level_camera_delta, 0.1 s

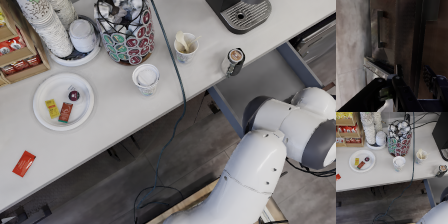R 507 1212 282, -33 77 55, -41 -64 65, 35. Camera 1086, 0 96 26, 100 0 0

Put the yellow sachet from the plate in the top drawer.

R498498498500500500499
